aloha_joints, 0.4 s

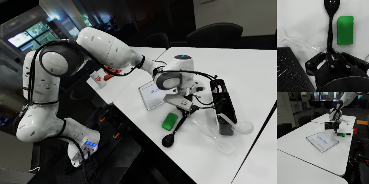R joints -22 51 -15 -95 3 133 -38, 492 -371 14, -25 -1 -97, -4 100 0, 17. Camera 217 -627 620, 29 72 -63, 65 -63 -42
[-0.378, 0.884, -0.254, -1.665, 0.048, 2.323, -0.655, 0.20]

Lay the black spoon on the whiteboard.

[-0.368, 0.824, -0.261, -1.664, 0.040, 2.254, -0.654, 0.00]
